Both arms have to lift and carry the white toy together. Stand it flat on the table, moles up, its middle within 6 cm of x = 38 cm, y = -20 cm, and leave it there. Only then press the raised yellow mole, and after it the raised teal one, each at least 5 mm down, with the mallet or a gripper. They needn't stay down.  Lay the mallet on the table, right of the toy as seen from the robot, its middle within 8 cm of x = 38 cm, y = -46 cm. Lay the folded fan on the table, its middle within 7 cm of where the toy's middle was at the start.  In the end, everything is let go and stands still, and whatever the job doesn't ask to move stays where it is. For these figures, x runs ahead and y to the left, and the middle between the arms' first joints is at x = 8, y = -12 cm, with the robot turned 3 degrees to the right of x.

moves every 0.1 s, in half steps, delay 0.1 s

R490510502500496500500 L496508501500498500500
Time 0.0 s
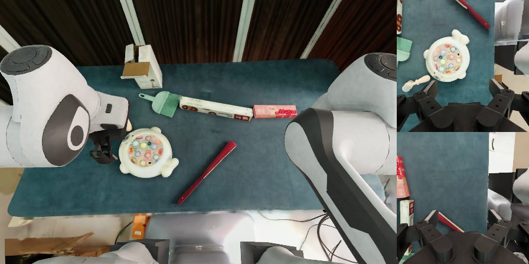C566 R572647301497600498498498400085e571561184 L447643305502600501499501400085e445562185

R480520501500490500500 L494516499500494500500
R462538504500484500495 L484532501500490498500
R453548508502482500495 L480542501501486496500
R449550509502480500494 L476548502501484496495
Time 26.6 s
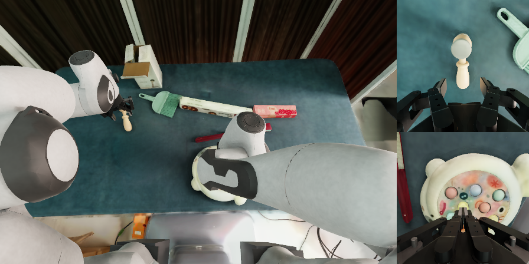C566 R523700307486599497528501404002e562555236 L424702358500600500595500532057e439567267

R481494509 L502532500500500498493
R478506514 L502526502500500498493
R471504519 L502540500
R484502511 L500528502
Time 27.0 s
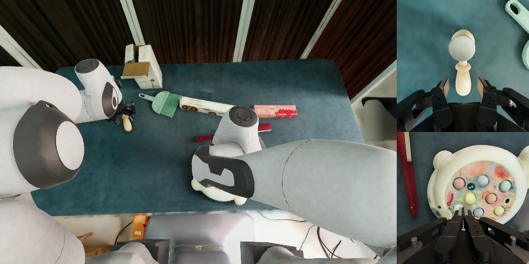C566 R518699309486599497528501404002e561555237 L424710358500600499595500532050e438570272

R496506503 L500514502
R500512500 L500510502
R498514502 L502518500
R498508502 L500514502
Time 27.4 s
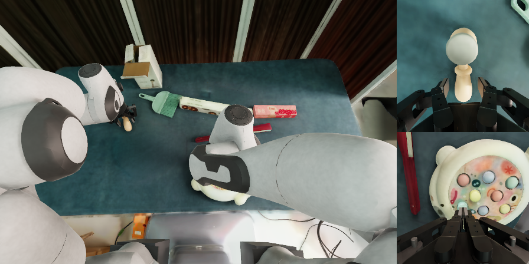C566 R517700310486599497528501404002e560556240 L424714358500600499595500532050e437572274

R500506500 L500504502502500500460
R502510498 L500498502502500500460
R502512498 L502500498500500500460
R500510500 L502500498500500500464
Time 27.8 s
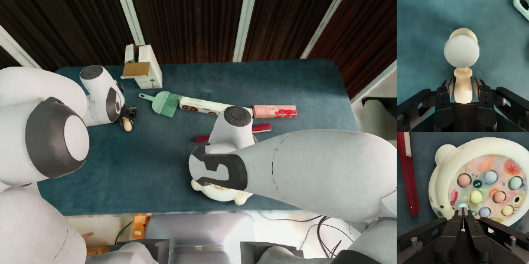C566 R516703310486599497527501404002e560557242 L424715359500600500595500532032e437573275

R500506500 L500498498500500500472
R500506500 L500498498500500500472
R502504500 L502498498500500500472
R502502500
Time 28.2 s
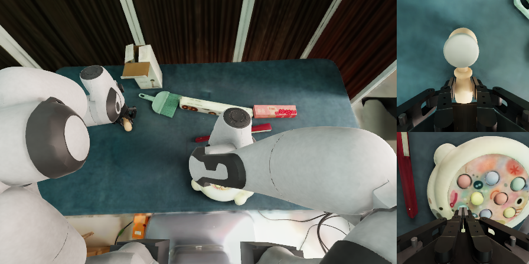C566 R516704310486599497527501404002e559557244 L424715358500600500595500532028e437573275

hold
hold
hold
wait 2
R500494500 L500486500
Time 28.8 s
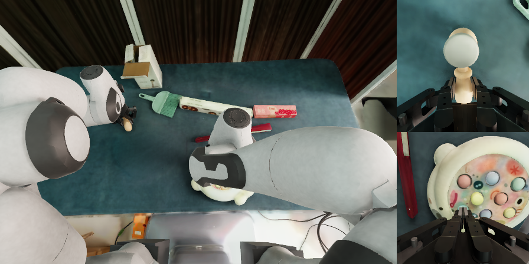C566 R516704310486599497528501404002e560557244 L424715358500600500595500532028e438572275

R500486500 L500470500
R502466500 L502446500
R504450497 L504434497
R515448495 L517436491
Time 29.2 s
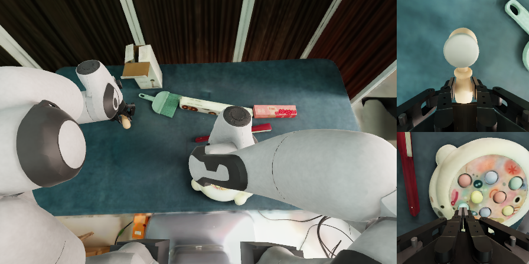C566 R517700311486599497528501404002e560556241 L424707358500600500595500532028e439569271

R527458491 L528442485
R541474491498504498514 L545460480500508500490
R547480490 L555470479500516500490
R549488488500504498506 L561488476500516500490
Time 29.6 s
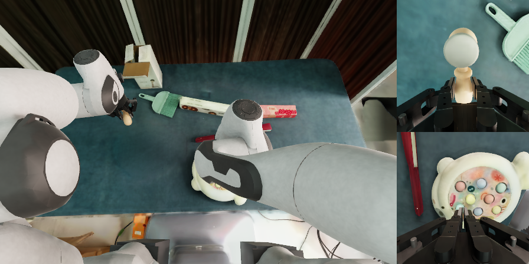C566 R523693310487599496526500403007e563554231 L431696356500600500596500528028e442563262

R549492488502504498500 L561496474500514500490
R549494488500504498500 L561500474500514500490
R549492490500504500500 L561500476500514500490
R549492492500504500506 L561500478500514502490
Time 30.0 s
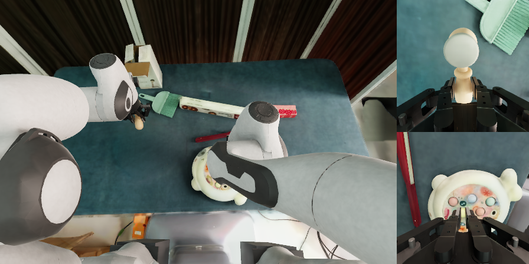C566 R533692308488599497522500403009e565553226 L445695350501600500599499517028e445561258

R549492488500504498506 L561500478500514502490
R547492488500504498508 L563500475500512502490
R549492490 L563498475500512500490
R549492490500504500506 L561500476500514500490
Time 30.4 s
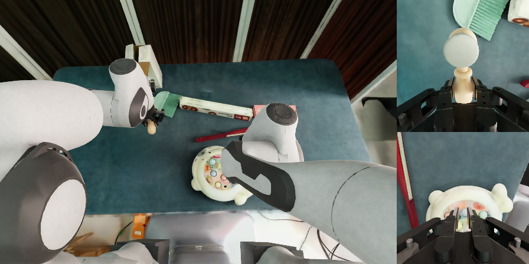C566 R543692306489599497519500402017e567553222 L458695345500600499600500507028e448559255

R549492488 L561500476500514500490
R549492490500504498507 L563500475502512500490
R549492490 L563498477502512500490
R549492490500504498505 L561500476500514502490
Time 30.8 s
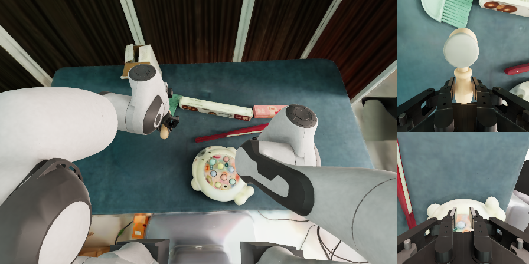C566 R553691305490599498516499401024e568553217 L472695340501600500600499496028e451558252

R549492488 L561500478500514502490
R549492488502504498506 L563500477500512502490
R547492488 L563498475500512500490
R547492490500504498506 L561500476500514500490
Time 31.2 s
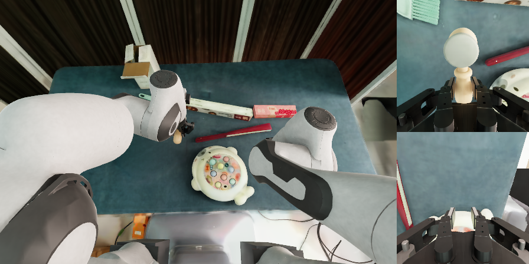C566 R564690303491600498513500401030e569553214 L485695335500600500599500486028e454558250

R549492490 L561500478500514500490
R549494490500504500506 L561500478500512500490
R549492490502504500500 L563500477500512500490
R547494488500504498505 L563500479500512502490
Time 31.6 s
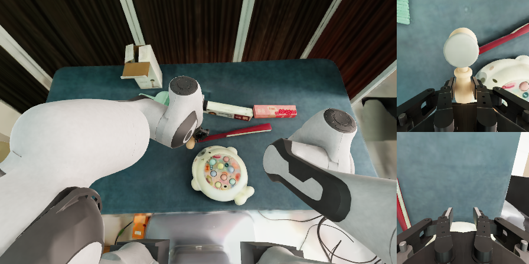C566 R574689301492600499509499400037e570553211 L499695329501600499597499476028e457558249

R547492490 L563502479500514502490
R547494490500504498506 L563502479500514500490
R549492490 L563502479500512500490
R549492488500504500506 L563500479500512500490
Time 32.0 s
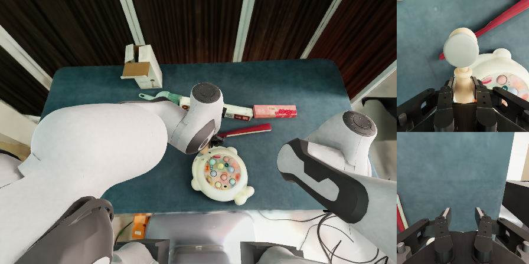C566 R584688300493600499506499400044e570553210 L512695324500600500594499466028e460559249

R547492488500504500500 L565502479500514502490
R547492492500504498506 L565502479500514502490
R547492492 L566502481500512500490
R547492490500504500505 L566500481500512500490
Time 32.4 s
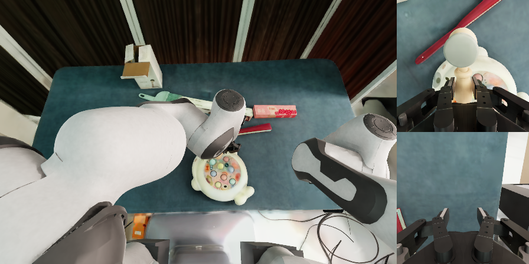C566 R594687298494600499503500400050e570554209 L526695319500600500590500456028e463560251

R549494490 L563502479500512500490
R547494490500504498505 L563502479500514502490
R547494492 L563502479500514502490
R547494492500504498507 L564500481500512502490
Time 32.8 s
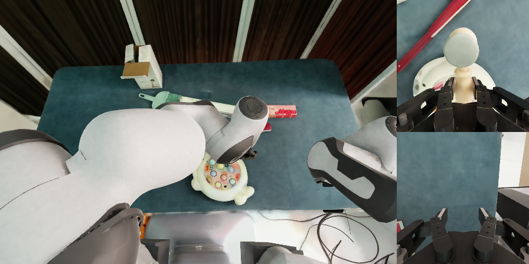C566 R604686296495600500500500400056e570553209 L539695313500600500585500447028e467562253

R549494492 L565500479500512500490
R549494492500504500506 L565502479500514500490
R547494492500504500500 L565502479500514500490
R547494490500504498506 L566502481500512502490
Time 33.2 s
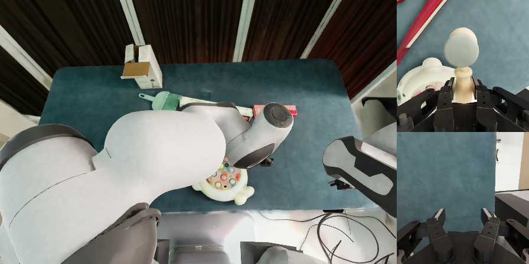C566 R615686294496600500496500400063e571553211 L552695308500600500579500439028e472564255

R547494490 L566502481500512502490
R547494492500504498506 L566502481500512500490
R547494492 L565500479500512500490
R547494492500504500506 L563502479500514500490
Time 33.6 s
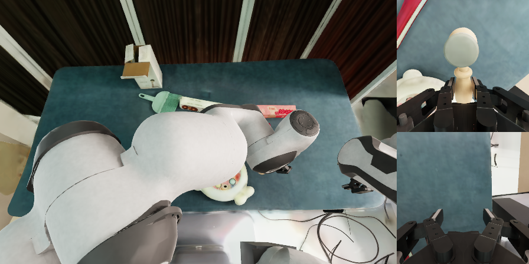C566 R625685292498600500493500400070e573553213 L566695303500600500573499431028e478568257

R549494492500504500500 L565502479500514502490
R549494492500504500506 L564514481500516502490
R547494492500504498500 L560522484500516502490
R547494492500504500506 L549542488500510500490
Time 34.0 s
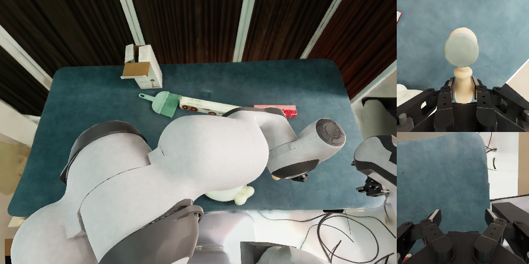C566 R635684291498600501490500401076e576553216 L579696298500600500564500423028e485573260

R543494493500504500500 L536550494
R528496495 L520538501
R518496499 L511530502
R516494497500502500500 L505526505
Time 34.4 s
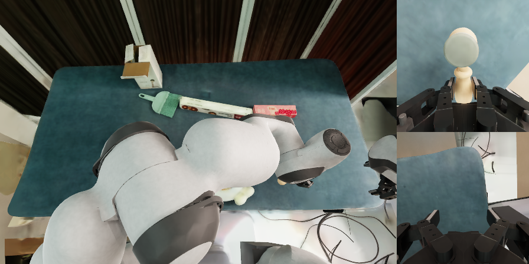C566 R643684289499600500488500401081e578553219 L585705295500600499562500421028e491579263

R522494496 L503534504
R516496497 L505532503
R510498498 L505520503
R508496499 L505514505
